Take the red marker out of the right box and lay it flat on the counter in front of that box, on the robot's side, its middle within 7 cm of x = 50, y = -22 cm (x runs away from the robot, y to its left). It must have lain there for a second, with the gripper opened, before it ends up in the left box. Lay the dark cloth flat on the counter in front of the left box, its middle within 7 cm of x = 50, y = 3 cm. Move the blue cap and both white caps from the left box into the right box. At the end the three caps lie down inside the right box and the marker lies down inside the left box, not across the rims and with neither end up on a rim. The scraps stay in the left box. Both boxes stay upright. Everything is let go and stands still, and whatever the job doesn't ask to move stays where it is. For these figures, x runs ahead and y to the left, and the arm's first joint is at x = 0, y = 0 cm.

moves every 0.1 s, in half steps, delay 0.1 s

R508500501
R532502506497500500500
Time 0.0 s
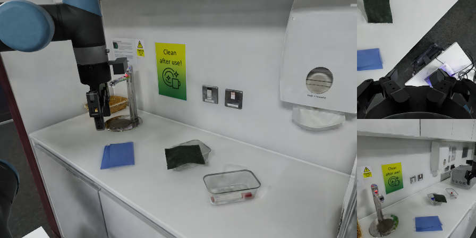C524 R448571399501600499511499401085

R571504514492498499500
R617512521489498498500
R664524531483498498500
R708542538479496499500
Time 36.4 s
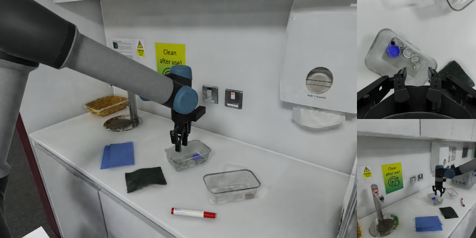C524 R499624455498600498454497411046

R501504504
hold
hold
hold
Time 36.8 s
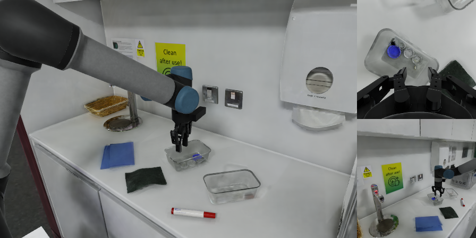C524 R499625456498600497453496412046

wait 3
R499510498500500500493
R499522498500500500493
R499534498500502500493
R499542498
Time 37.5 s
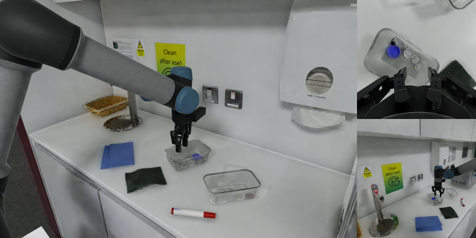C524 R499626456498600496453496412045

R498546497
R498544497
R498542497
R498538497
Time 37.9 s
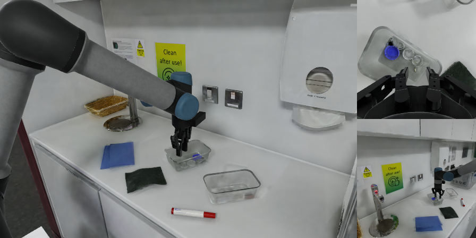C524 R499631456498600496452496412039

R499536498
R500532497
R500530497
R500526497
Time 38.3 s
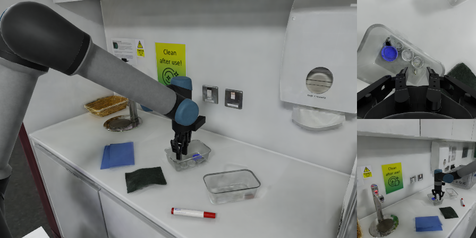C524 R499635456498600496452496412039

R499524496
R499522496
R499520496
R500518497
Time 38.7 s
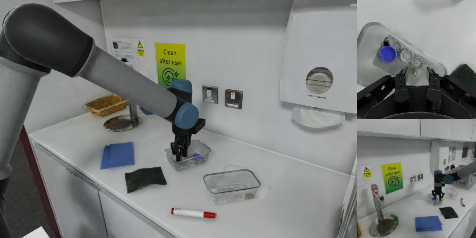C524 R498638456498600496452496412039

R500516497
R500514497
R500514497
R500512497
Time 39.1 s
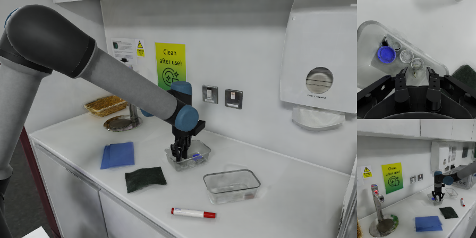C524 R498639456498600496452496412039

R502512496
R502512496
R502512496
R502512496
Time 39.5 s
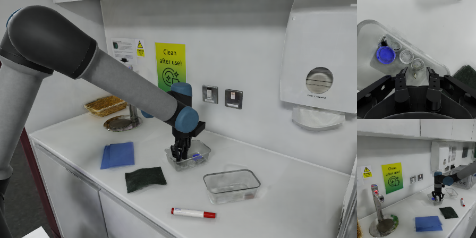C524 R498640455498600496452496412039

R502510496
R502510496
R504510495
R504510495
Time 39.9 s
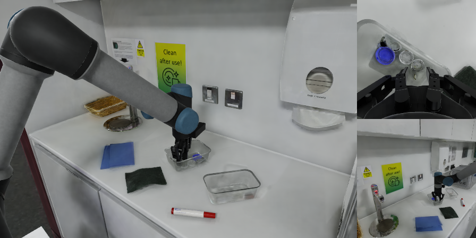C524 R499641455498600496452496412039

R504512495
R502510496
R502508496
R502506496
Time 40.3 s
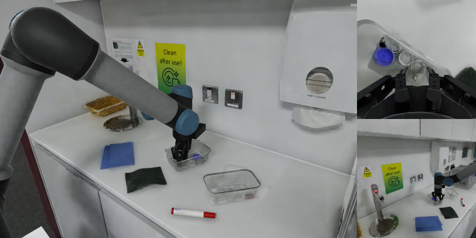C524 R499642455498600496452496412039

R502504496
R502502496
R500502497
hold
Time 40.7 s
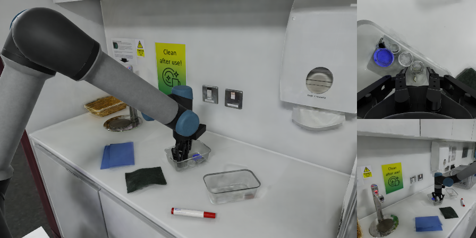C524 R499643455498600496452496412039

hold
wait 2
R498498501502500499461
R500496500502500499461
R500496500500500500461
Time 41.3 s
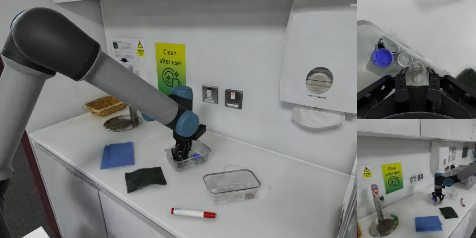C524 R499643455498600496452496412039

R501492502
R501468502500500500467
R502444503500500500471
R504422505502500499471
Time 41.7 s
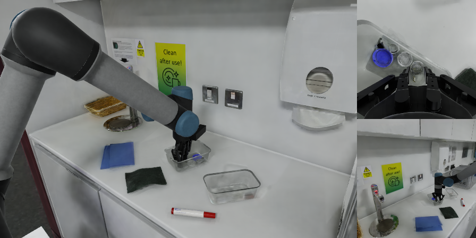C524 R499643454497600496452495412029

R504406505502500499471
R512392496502516499490
R521382484502532499490
R519404483502532499490
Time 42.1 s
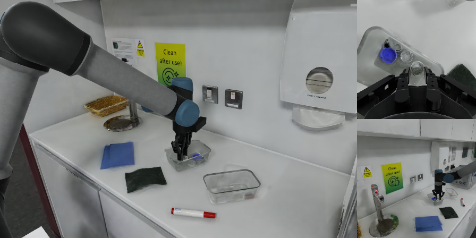C524 R499633454497600496451495413029

R516428485502526499490
R510454493502516499490
R506472498500508500490
R503482500
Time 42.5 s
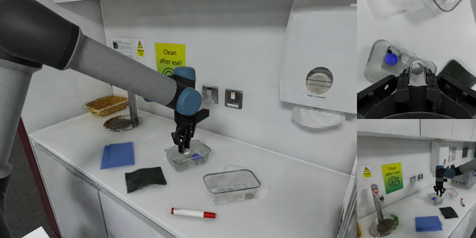C524 R501625452497600497441496419029

R504486502
R503490500
R501492502
R501496502
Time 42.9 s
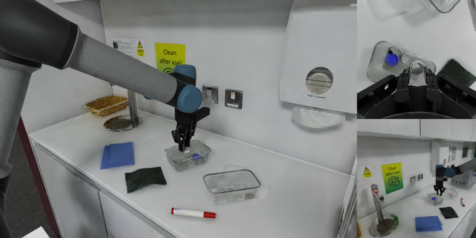C524 R501623452497600497440495420029

hold
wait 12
R515504486500510500490
R552506450500534500490
R604510398500568500490
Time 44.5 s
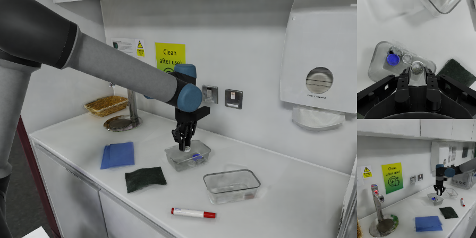C524 R502623452497600497440496420029

R648512344500602500490
R675514304500624500490
R642510336502602499490
R629508336500598500490
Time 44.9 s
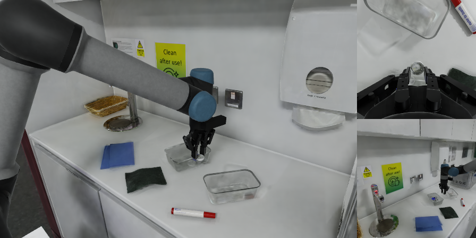C524 R517624437496600498416495446029

R599506366499576498490
R570502404499554498490
R545500438499536498490
R526498465500520500490
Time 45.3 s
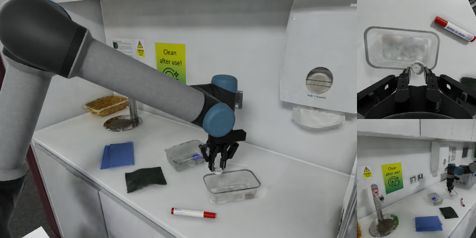C524 R529626421496600499403495477029

R517498482502510499490
R510498490
R508498494
R505498496
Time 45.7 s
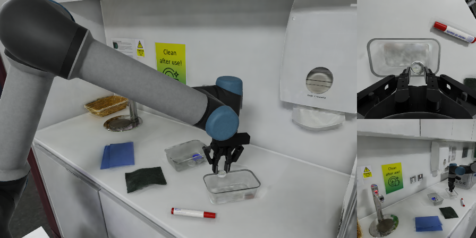C524 R531626418496600500402496483029

hold
hold
hold
hold
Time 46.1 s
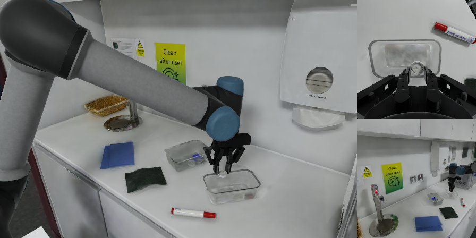C524 R532626417496600500401496483029

hold
R498534501
R494598499
R492630496
R490618497
R492586496
R493552498
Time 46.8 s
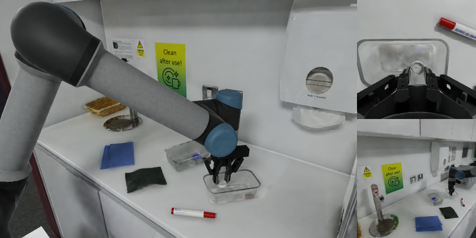C524 R531637417496600500401497483029

R496528498
R497516500
R497510500
R497506500
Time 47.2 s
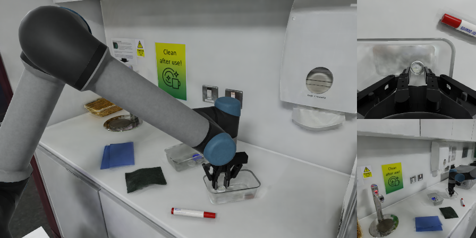C524 R531641417496600500401497483029

hold
hold
hold
hold
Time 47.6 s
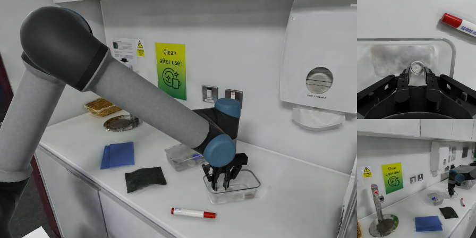C524 R531642417496600500402496483029

R500496500498500501514
R500496500498500501511
R503470500500500500511
R503446500500500500511
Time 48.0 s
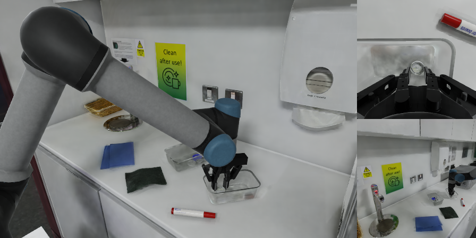C524 R531642417496600500402496483029

R506424501499500498511
R506406501
R498392514500484497500
R489382526501468494500
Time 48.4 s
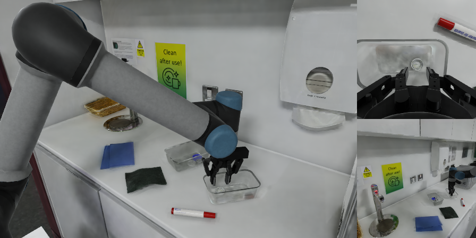C524 R531635417495600499402495483039

R488404524502468496500
R492430519502474496500
R494456512500484497500
R498474507500492497500
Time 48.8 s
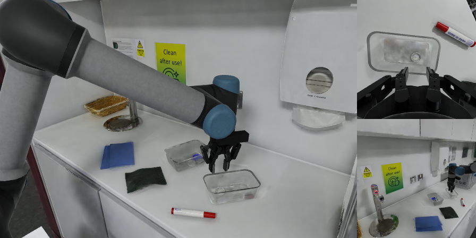C524 R530625419496600499404496473039

R501484504
R502488503
R504490502
R503494500
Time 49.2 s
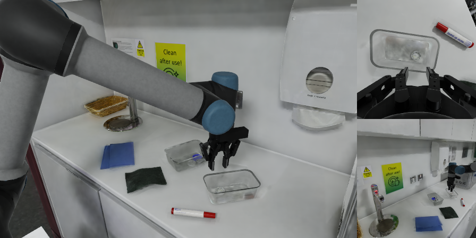C524 R529623420497600499405497469039

R503496500
hold
hold
hold
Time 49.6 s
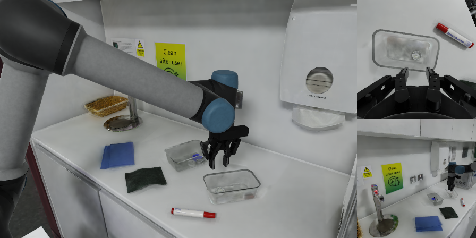C524 R529622420498600499405497469039

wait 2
R487504525500490500500
R454510588500464497500
R406516667501430494500
R356522733501400492500
R370522699500412493500
R353524703500408493500
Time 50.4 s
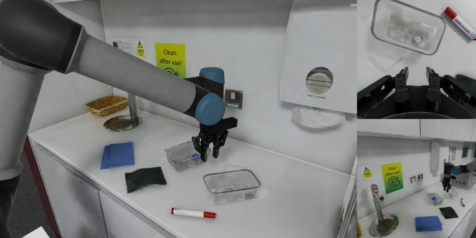C524 R521622436500600499415500448039

R371522661500424493500
R402520615499446496500
R435516573500464497500
R462514539500480500500
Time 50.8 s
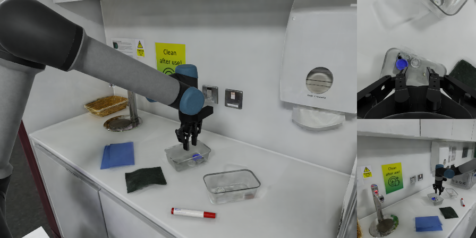C524 R506624457503600500435502424039

R481512517500490500500
R490510507
R494510502
R496508501
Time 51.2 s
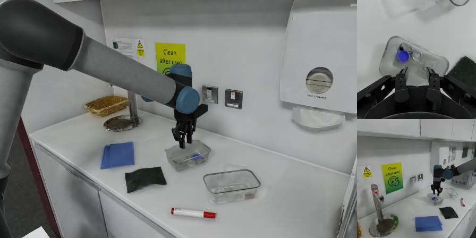C524 R503624460504600501440503420039

R497506500
R499504498
hold
hold
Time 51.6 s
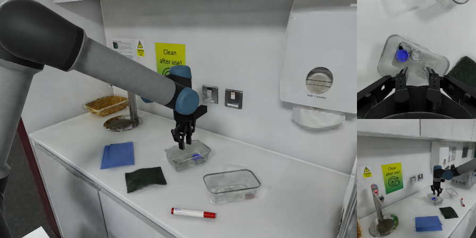C524 R502625460504600500441502420039

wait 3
R502510499
R502522499
R502534499
R503542498
R503544498
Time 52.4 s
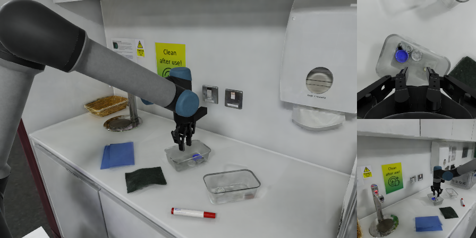C524 R502627460504600500441503420039

R503544498
R502544499
R502542499
R502540499
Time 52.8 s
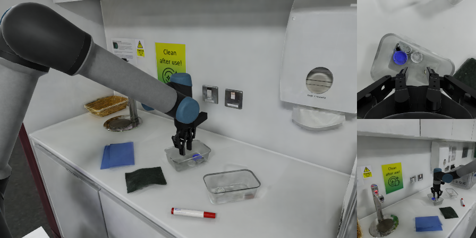C524 R503633460504600500440503420039

R502538499
R502536499
R502532499
R502530499
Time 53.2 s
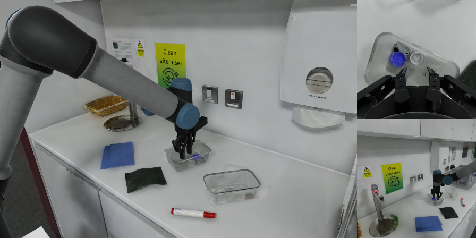C524 R503637460504600500440503420039

R502526499
R500524500
R500522500
R500518500
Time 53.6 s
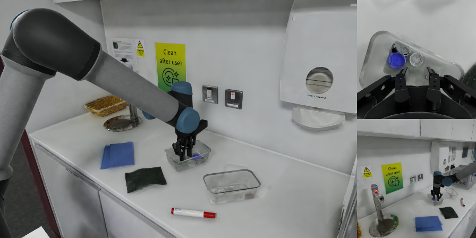C524 R503640460504600500440503420039

R503514498
R505510496
R508508494
R508506494
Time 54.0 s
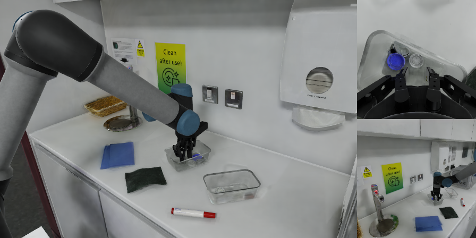C524 R503642460504600500440503420039

R508504494
R508504494
R508502494
R509502496
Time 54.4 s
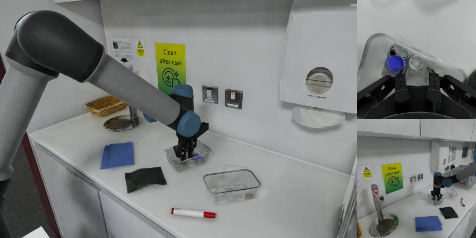C524 R504642459504600500440502420039

R509502496
R509502496
R509502496
R509500496
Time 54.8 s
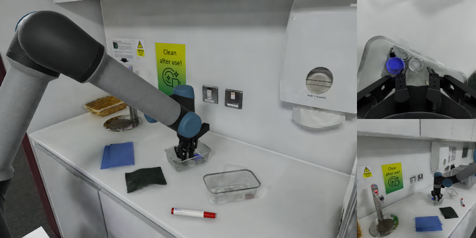C524 R505643458503600500440502420039

R509500496
R509500496
R509500498
R507500500
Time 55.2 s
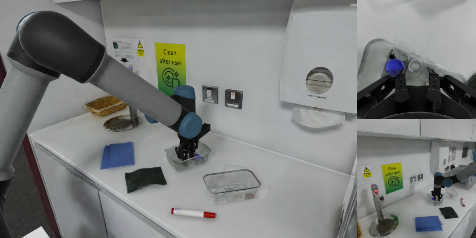C524 R505643458503600500440502420039

R506500501
R506498501
R504498499
R503498500
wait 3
R500498500500498500461
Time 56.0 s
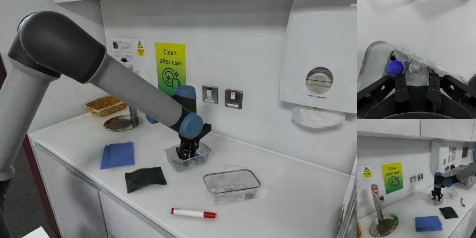C524 R506643458504600500441502420039

R500498500500498500461
R500496500500498500461
R500496500
R500472500500500500467
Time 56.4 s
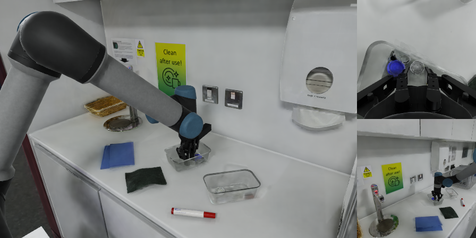C524 R506643458504600500441503419031

R497448500500500500471
R497426500500500500471
R497410500500500500471
R503396488500516500490
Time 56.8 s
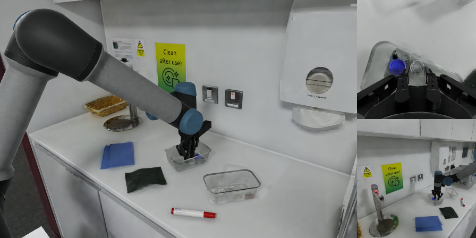C524 R506639458504600500441502419029

R512384476500532500490
R512406476500532500490
R510432480500526500490
R506458488500516500490
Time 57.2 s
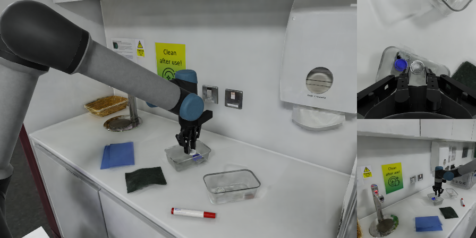C524 R507627456503600500435502424029

R504476492500508500490
R502486496
R500490497
R500492500
